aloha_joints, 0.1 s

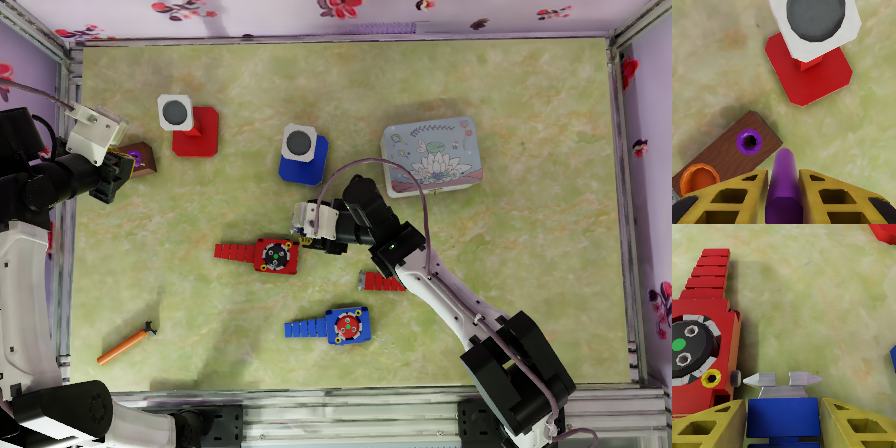R joints 35 127 78 5 -37 -32, 383 81 40, 13 82 -56, 99 -14 3, 35. L joints 14 117 108 -55 17 40, 490 374 168, 46 -19 -87, -47 -88 -6, 13. Camera 307 20 862, 9 0 -100, -2 -100 0
[0.252, 2.041, 1.877, -0.966, 0.305, 0.691, 0.14, 0.603, 2.215, 1.356, 0.086, -0.637, -0.557, 0.38]

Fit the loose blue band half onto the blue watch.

[0.280, 2.117, 1.983, -0.987, 0.268, 0.583, 0.00, 0.603, 2.216, 1.357, 0.080, -0.637, -0.556, 0.22]
